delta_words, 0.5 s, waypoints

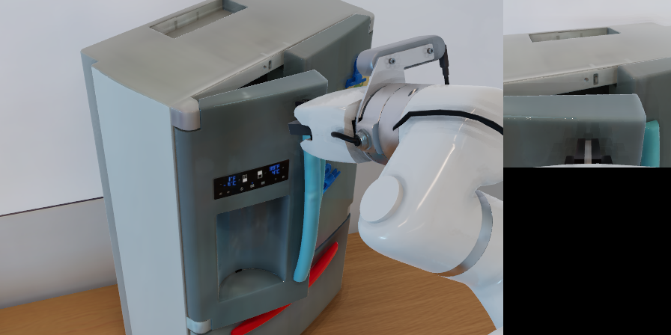R 64 403 653, -42 42 80, 89 -1 46, 0. Camera 952, 0 59 81, 100 0 0

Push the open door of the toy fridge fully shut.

R left 5 away 29 ccw 3
